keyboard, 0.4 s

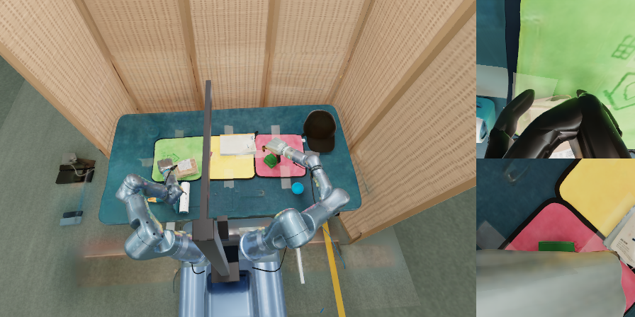R 175 1177 666, -20 96 -19, -69 0 73, 90, tips -17 80 132, -25 154 137, -35 86 99, -47 84 79, -64 80 72. L -369 1242 605, 34 94 11, -30 0 95, 44, tips 30 92 115, 50 131 130, 46 83 83, 57 81 65, 70 83 52. Camera 1265, 0 87 49, 100 0 0

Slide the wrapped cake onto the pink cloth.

R> x3 L> d30 w24 e13 l1 x2
